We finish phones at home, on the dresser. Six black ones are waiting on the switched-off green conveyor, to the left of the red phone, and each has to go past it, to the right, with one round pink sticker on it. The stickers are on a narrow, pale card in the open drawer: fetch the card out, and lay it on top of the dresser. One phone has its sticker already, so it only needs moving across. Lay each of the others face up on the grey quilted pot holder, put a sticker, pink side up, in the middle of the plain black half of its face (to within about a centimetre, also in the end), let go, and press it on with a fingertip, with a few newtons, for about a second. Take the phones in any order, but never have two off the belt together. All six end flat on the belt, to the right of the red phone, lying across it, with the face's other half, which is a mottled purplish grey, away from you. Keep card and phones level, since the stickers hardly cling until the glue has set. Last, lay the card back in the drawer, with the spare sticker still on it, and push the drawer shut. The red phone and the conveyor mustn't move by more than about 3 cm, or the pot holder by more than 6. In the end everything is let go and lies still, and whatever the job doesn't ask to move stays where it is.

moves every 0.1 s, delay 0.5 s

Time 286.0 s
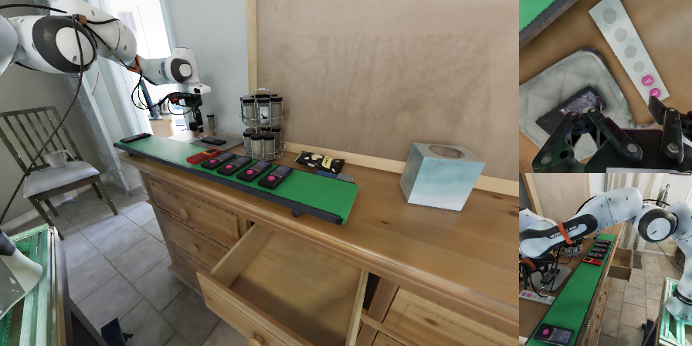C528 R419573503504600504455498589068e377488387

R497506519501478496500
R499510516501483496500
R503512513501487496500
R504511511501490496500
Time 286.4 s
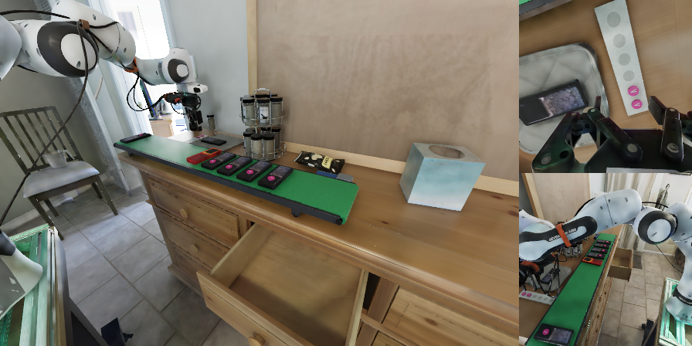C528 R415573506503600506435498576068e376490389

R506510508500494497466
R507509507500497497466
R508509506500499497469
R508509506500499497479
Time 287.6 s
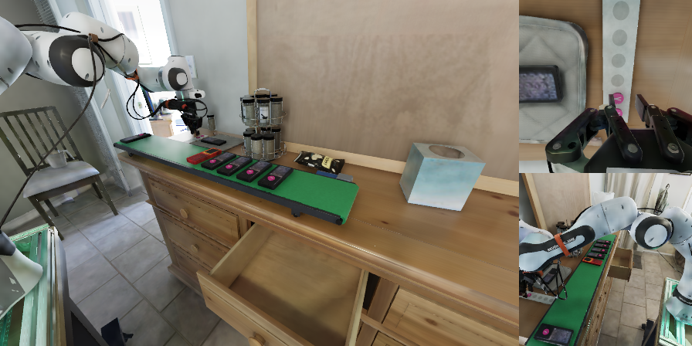C528 R410579511503600508416498554034e376495391

hold
hold
R499499498
R498499497
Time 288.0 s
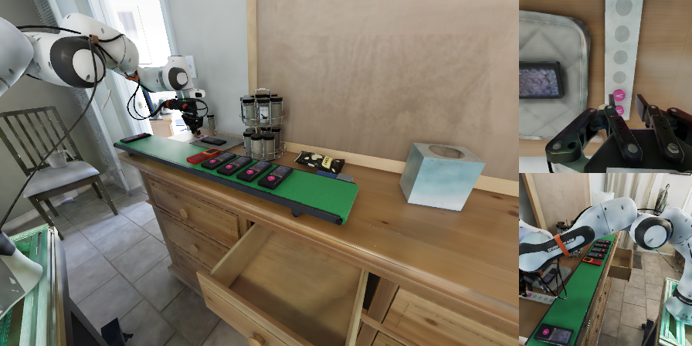C528 R412579512505599509416499554034e376496391

R498499497
R498499497
R499499498
R499499498
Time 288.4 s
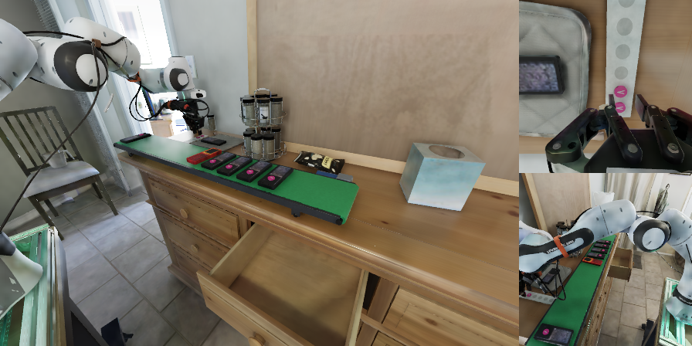C528 R413580513505599509416500554034e376497392

R500499498
hold
R501501497
R501503495
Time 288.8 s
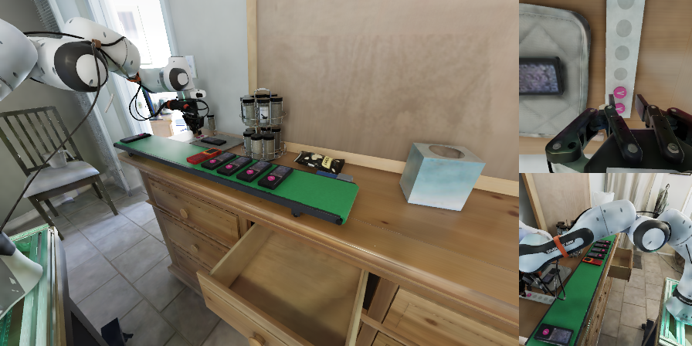C528 R412580513505599509416500554034e376497392

R502506494
R502508494
R502509495
R503509496
R503509497
R504509498
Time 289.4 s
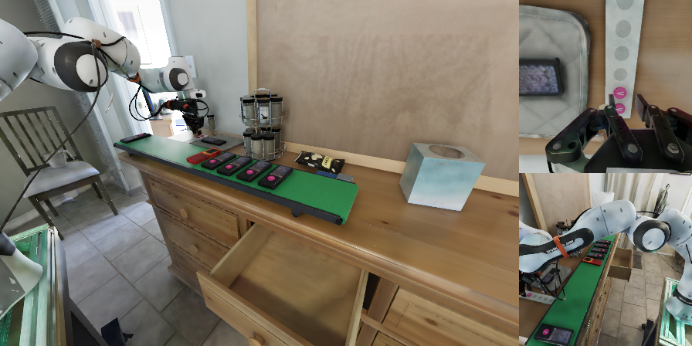C528 R412580513505600508416500554034e376497392

R504508499
R505506500
R505505500
R505505501
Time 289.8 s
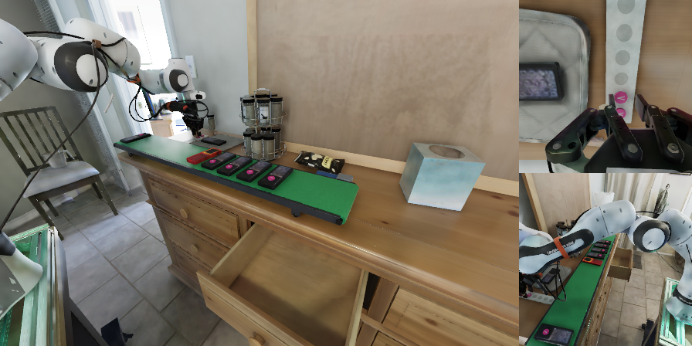C528 R412582512505600507416500554034e376497392

R505505501
R505504501
R504504500
R502502499
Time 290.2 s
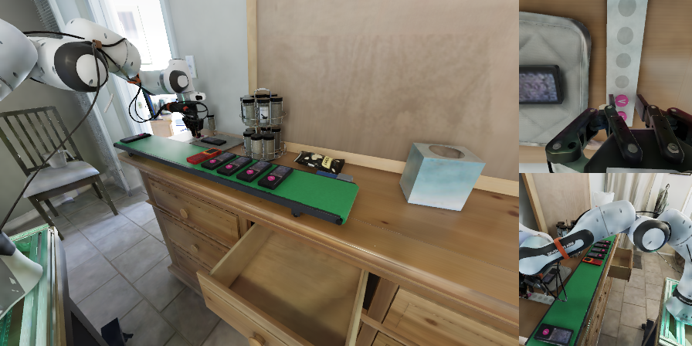C528 R412582511505600506416501554034e376497392

hold
R500498499
R499498498
R499498498
R500498498
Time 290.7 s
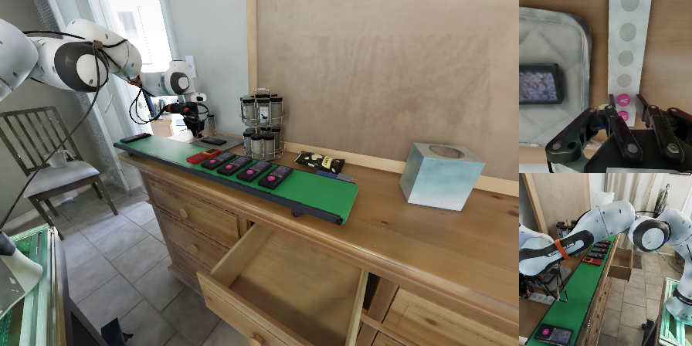C528 R413584512505600508416500554034e377497392

R500498499
hold
hold
hold
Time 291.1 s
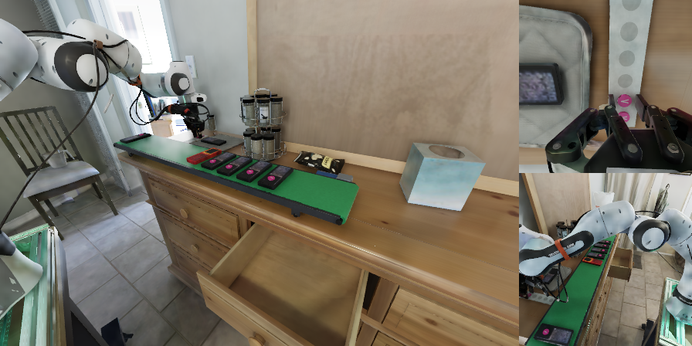C528 R413584512505599509416500554034e377497392

hold
hold
hold
hold
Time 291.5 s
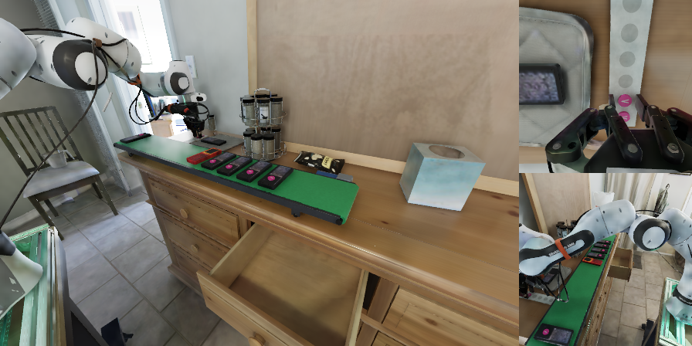C528 R413583511505599508416500554034e377496391

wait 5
R500501500500500500466
R500501500500500500466
R500501500500500500470
R500501500500500500479
R499501500500500500482
R499501500500500500482
R499501500500500500482
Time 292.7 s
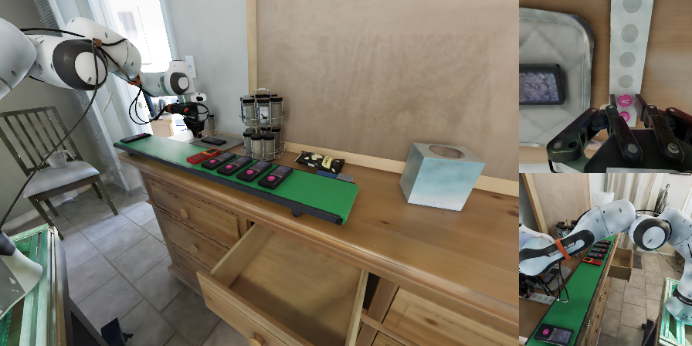C528 R413583511506599508416500554021e377496391

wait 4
R500492500
R500483500
R503471497500496500490
R506460494500492500490
R511465487499484501490
R516474480498478501490
R518486476498474502490
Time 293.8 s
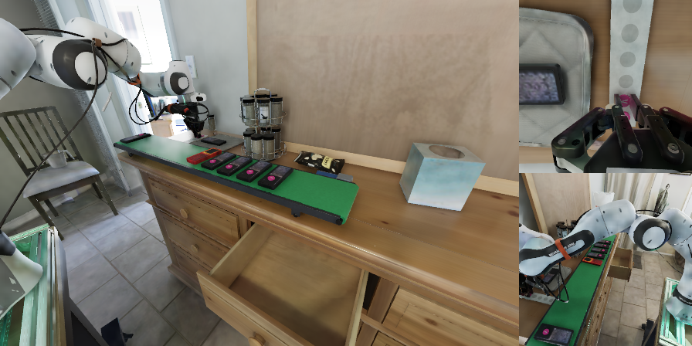C528 R413583511506599508416500554018e376496391

R517494474498473503490
R515496475499472504490
R514496478500471503490
R514494480501471503490
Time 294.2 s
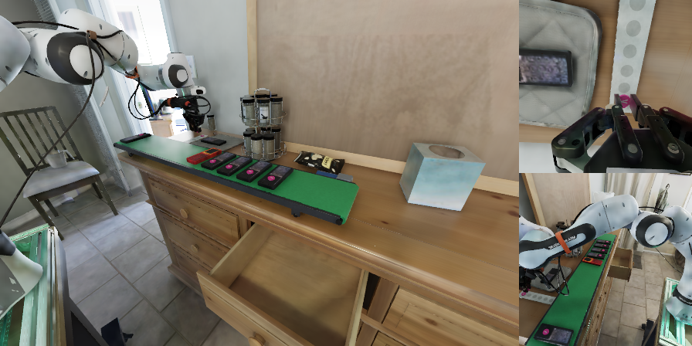C528 R415575511507599510411502546018e377493390

R514494481501471503490
R514493481501471502490
R515493482502470502490
R516493482502470502490
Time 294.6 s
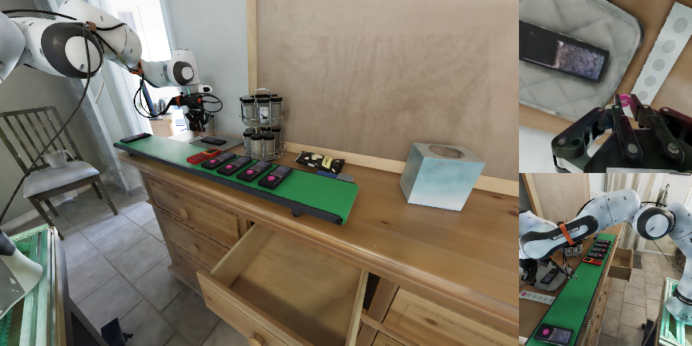C528 R422574505504600509402502522018e381489386

R517492482502471502490
R517492481501471502490
R517492481501471502490
R517492480501471501490
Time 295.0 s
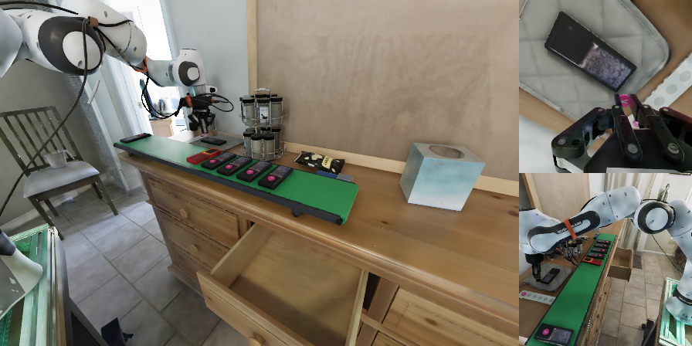C528 R429574498500600509401501489018e386487382

R517492479500470501490
R518492478500470501490
R518491479499471501490
R513491484500479501490
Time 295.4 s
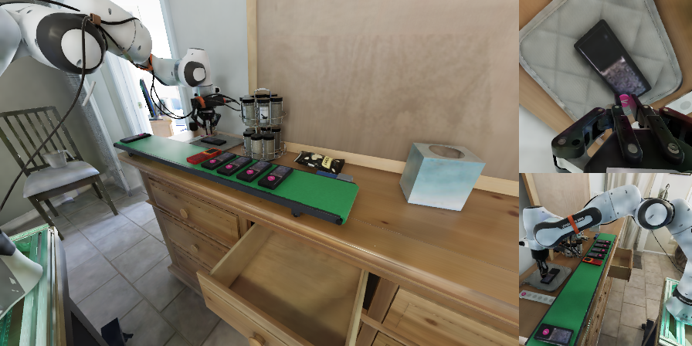C528 R435574493497600509408501461018e390486378

R513492487500481501490
R512492489500483501490
R512493489500484501490
R511493491500486501490
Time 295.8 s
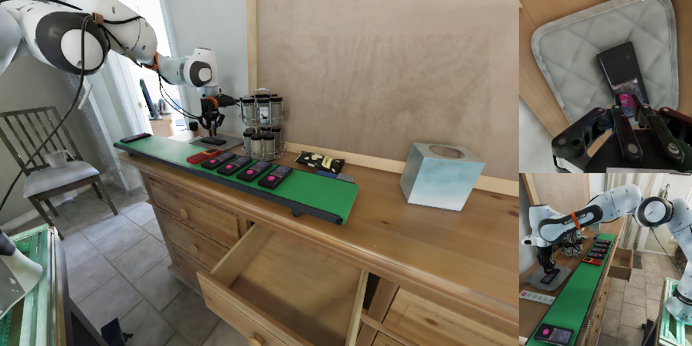C528 R440575487494600508423500436018e393485376

R510496494500489501490
R509498496501491501490
R508501498501493501490
R508503498501493501490
